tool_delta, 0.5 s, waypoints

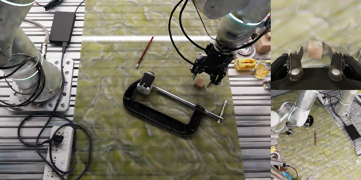R 254 809 358, -14 96 -23, 85 0 -52, 53. Camera 835, 0 93 37, 100 0 0

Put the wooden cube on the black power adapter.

R497498503500499500447
